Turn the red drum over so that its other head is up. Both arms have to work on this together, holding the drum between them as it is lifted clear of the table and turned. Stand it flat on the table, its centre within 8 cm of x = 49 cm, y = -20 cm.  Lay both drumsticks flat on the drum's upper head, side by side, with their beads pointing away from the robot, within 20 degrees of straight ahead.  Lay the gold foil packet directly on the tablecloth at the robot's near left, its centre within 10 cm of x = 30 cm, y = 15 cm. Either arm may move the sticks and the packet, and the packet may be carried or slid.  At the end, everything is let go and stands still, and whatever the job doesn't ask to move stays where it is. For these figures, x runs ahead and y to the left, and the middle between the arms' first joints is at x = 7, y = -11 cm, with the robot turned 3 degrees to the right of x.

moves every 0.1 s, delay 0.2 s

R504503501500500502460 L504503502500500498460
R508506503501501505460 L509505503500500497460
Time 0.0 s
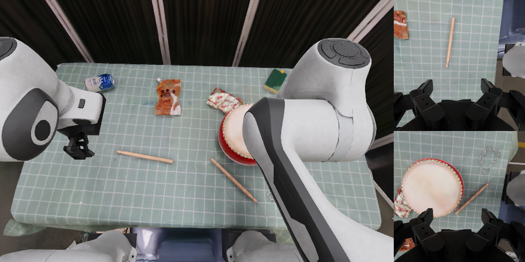C569 R553644302500600498500498400085e553557185 L432645301500600495499495400085e428557186

R518514506502502511460 L521513508499501492460
R526523509502502517460 L533521511498501487460
R522523507502501515460 L530522510498502488460
R524527508501502515460 L532527512497503487460
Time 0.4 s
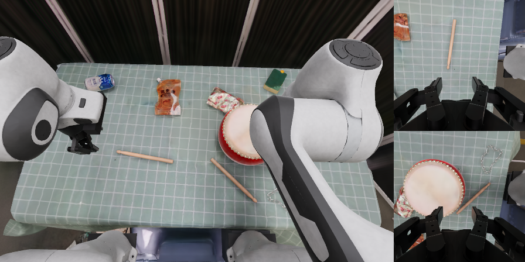C569 R557645303493600500499500400041e555557186 L435645302505600497499497400041e428556187

R523527510501502515474 L534529514497503485473
R524528511501502517489 L539531516497503483487
R528530511501502518500 L541533517496503482500
R530530512501502518500 L542535517496503483500
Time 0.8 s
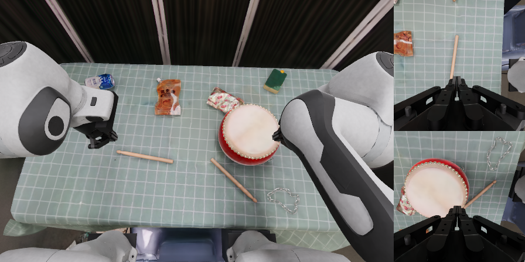C569 R563650305480598502497502400002e558556189 L444650305516599496497496400001e426554192

R531529513501503518500 L541535517496503483500
R530528515501503517499 L541534518497503483499
R530528516501502517499 L541533519497503483499
R529528517500502517499 L540531520498502483499
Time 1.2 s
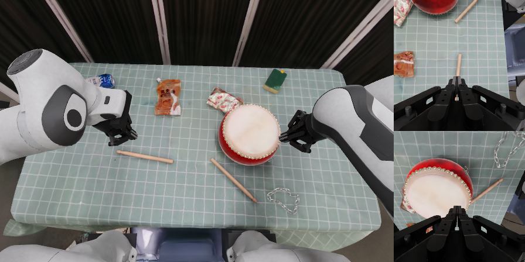C569 R573658307460591506493504400001e562553199 L458659309535594493494495400001e424551205

R527530516500501517499 L540531521498502484499
R527531515499501517499 L540532522498502484499
R526532514499500517499 L540532522498503484499
R526534514499500516499 L540533523498503484499
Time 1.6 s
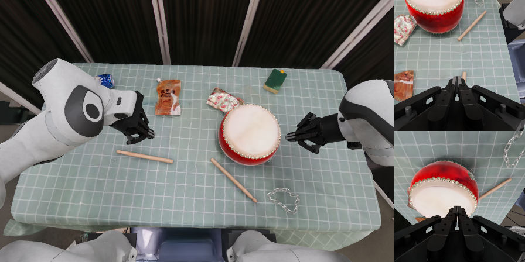C569 R579664310446583510490505401001e566551211 L469666312549587491492495400001e425550216

R525536514499500516499 L540534523498502485499
R525537513499500516499 L539535523499502485499
R524540512499500517499 L540535523499502484499
R524542510499500517499 L541534522499503484499
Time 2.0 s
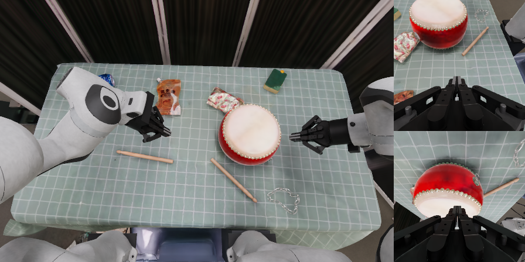C569 R586672313430570513486505401001e568553235 L482674317564576490489496401001e430551232

R524544509499500517499 L541533522498503484499
R522543508499500517499 L542533522499502484499
R519541509500500516499 L543533522499502483499
R516536509500500515499 L541532520499502484499
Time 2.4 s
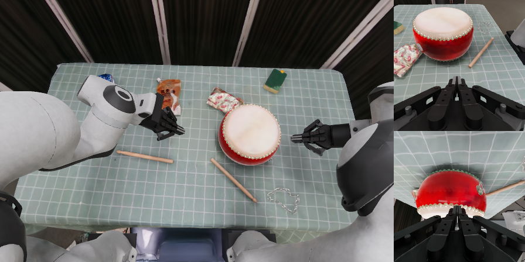C569 R591681314421559514485502401001e570560256 L492680321574566488487497401001e436554245

R513527508501500512499 L532527516499502488499
R510519508501500509499 L527524515500501489499
R507513507502500507499 L523519514500501490499
R505508507502500506499 L520515513500500490499
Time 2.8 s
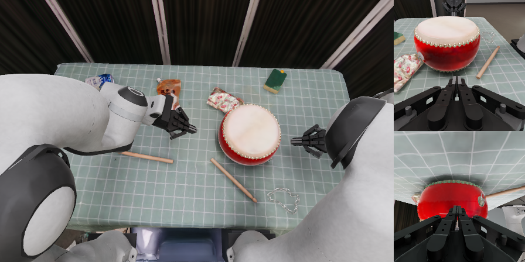C569 R595691315414549513484499401001e577571270 L503687325582556486485497401001e442560258

R504506506502500505499 L517514511500500491499
R504506505502501504499 L515513510500500492499
R504507504502501504499 L513512509501500493499
R504506504502501504499 L510510508501500495499
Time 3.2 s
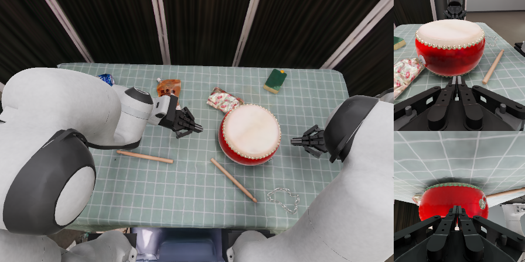C569 R596693316412545513485499401001e580576274 L508691327585550485484498401001e444564264

R503505503502501503499 L509509507501500495499
R503505503502501503499 L510509507500499494499
R502504503502501503499 L511509507500499494499
R502504504502500503499 L510510507500499494499
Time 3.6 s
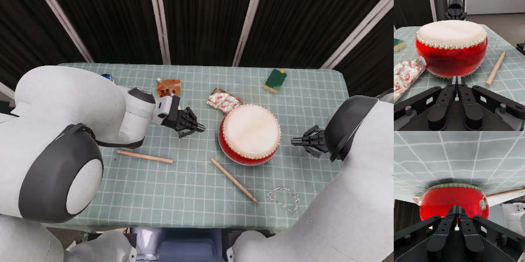C569 R597693316411544513485499401001e581577274 L511692328587547485484499401001e445566267

R502504503 L507509506500500495499
R502504502 L505508505500500496499
R501502501 L504506505501500496499
L504505504501499497499
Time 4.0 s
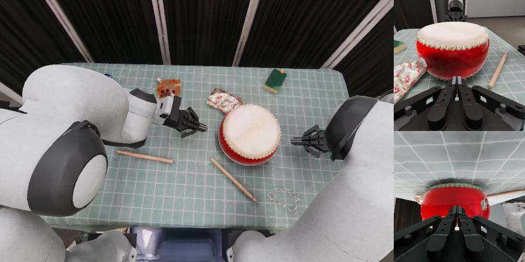C569 R597694317410542514485500401001e582578275 L512693329588545485484499401001e446568269

L504505504501499497499
R499498500 L503505503
R499498500 L502504502
R499498499 L501503502
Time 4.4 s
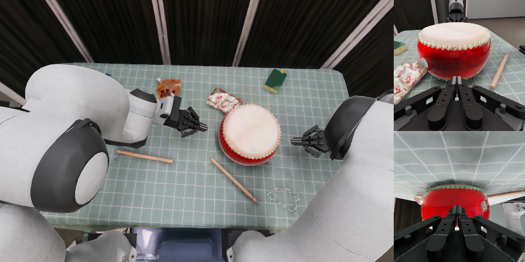C569 R597695317410542514485500401001e583579276 L513694329589544486484500401001e446569270

R499498499
R499498499
R499498499
R499498499 L500498499
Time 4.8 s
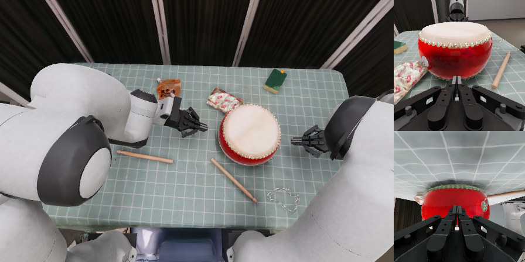C569 R597695317410542514485500401001e583579276 L513695330589543486485500401001e446570272

R499498499 L499498499
R499498499 L499498499
R499498499 L499498499
R499498499 L499498499
L499498499
L499498499
R499500498 L499498499
R499501498 L499498499
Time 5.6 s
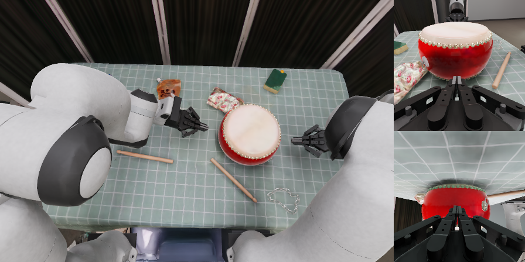C569 R597694317410542514485501401001e583579276 L513695330589543486484500401001e446570272

L499498499
L499498499
L499498499
L499498499
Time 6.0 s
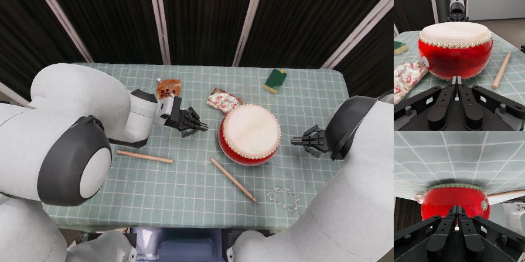C569 R597694317410541514485500401001e582579276 L513695330589543486484500401001e446570272

L499499499
R496503502 L504502499
R491506504 L509505499
R485509506 L516508499
R480510507 L520510499
R482508508 L519512500
R484505507 L518513501
R487503507 L516513502
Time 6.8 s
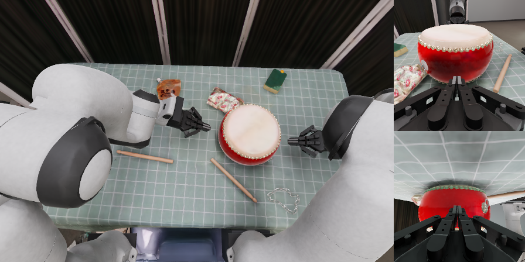C569 R593696317410542512486500401001e581579276 L517694329590542486485500401001e447570271

R491501506 L513513503
R491500506 L513513504
R491500506 L513513504
R491501506 L513513504
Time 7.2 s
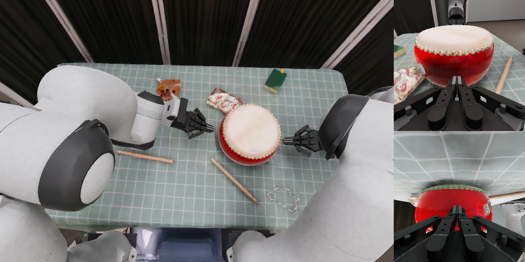C569 R590697318410542512487499401001e580578276 L519694328590542486484500401001e447570271

R490501507 L514513504
R489501507 L515513504
R491501506 L513513505
R494501506 L510513505
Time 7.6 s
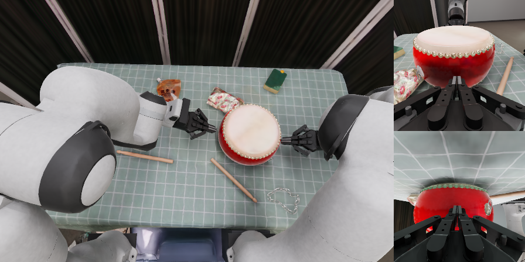C569 R587697318410542512487500401001e579577276 L522694328590542486484501401001e448570271

R494501506 L508513506
R494501506 L507514506
R494501506 L507514506
R494501506 L507514506
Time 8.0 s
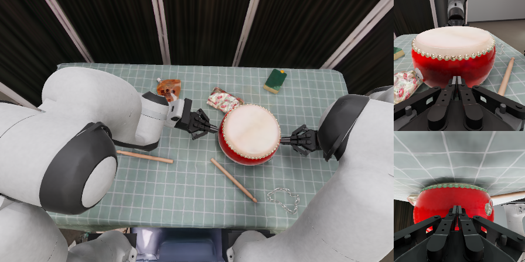C569 R587697318410542513486500401001e579577275 L523694328590542486484501401001e449570271

R494501505 L506513505
R495501504 L506510503
R495501503 L506509502
R495501503 L506508501
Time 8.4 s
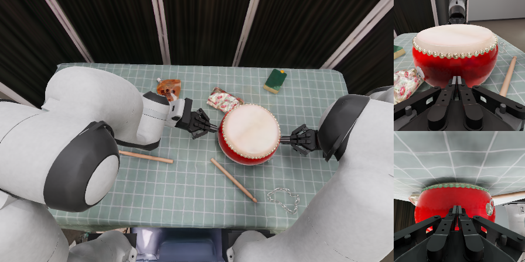C569 R587697319410542514485501401001e579577275 L523695329590542487485501401001e449571271

R495501503 L506508501
R495501503 L506508501
R495501503 L506508501
R495501503 L506508501
R495501503 L506508501
R495501503 L506508501
R495501503 L506508501
R495501503 L506508501
R492500503499500502499 L509505500498502499499
R488498503499499503499 L512503499498502498499
R484495504500499504499 L516500498498503497499
R479493504500498506499 L520496496498503496499
R476490504500498507499 L524492495498504495499
R472487504501497508499 L528489494498504494499
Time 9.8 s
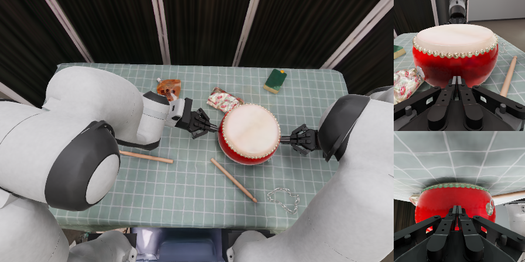C569 R587697319411542514484500401001e579577275 L523695329590542487485501401001e449571272

R469483504501497509499 L530484493498505493499
R467479504501497510499 L533480492498505493499
R465474504501496511499 L535474490498505492499
R463469504502496512499 L538469488498506491499
R461463504501496514499 L538463487496506489499
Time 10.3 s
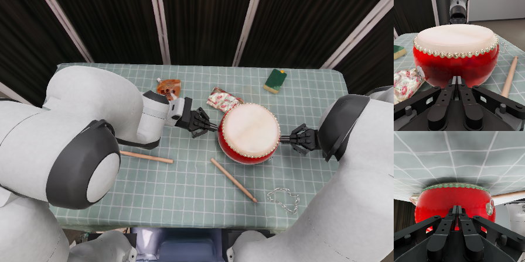C569 R587697319410542514484500401001e578576275 L523695330590542487485501401001e449571272

R460458503500495516499 L539457485495506487499
R457454502497495521499 L536451483490506484499
R454453501494494524499 L534447482487506482499
R452453501491493527499 L531445480484506479499
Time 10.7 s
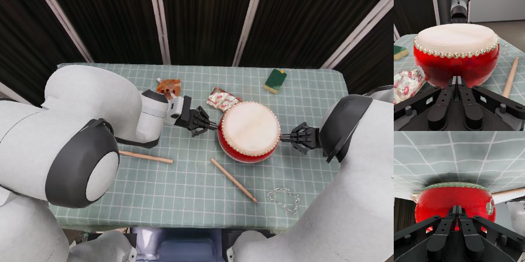C569 R586694320410540515483499402001e579576274 L522694331591540487486500401001e448571272

R451456501489492529499 L529445478482506478499
R451458501487491530499 L528446476480506477499
R452463501486491530499 L528449474480506477499
R454467501486492529499 L529451473480505478499
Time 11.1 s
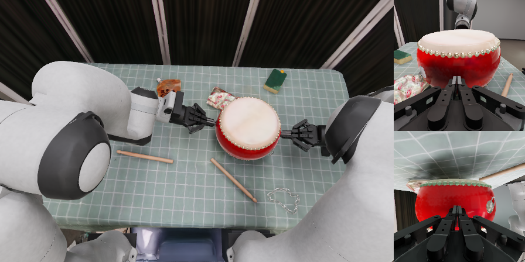C569 R582683321404524514482486403001e581576274 L519686332596525486489487401001e444572274

R455470502485493528499 L529452472480505478499
R455472503483493525499 L529455472478504481499
R454472503482493524499 L528458471477504484499
R452473504479493520499 L526464471474504488499
